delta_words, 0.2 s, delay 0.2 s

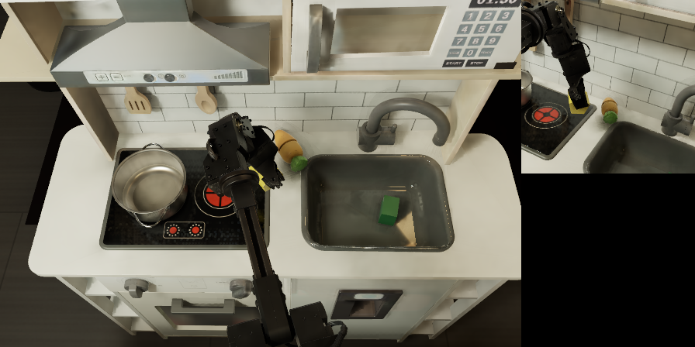R -24 638 381, 28 94 20, -58 -1 82, 40. Camera 727, -4 86 50, 100 5 0

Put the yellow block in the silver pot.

R left 94 up 17 away 7 tipaway 5 ccw 7 tipleft 1 close 21
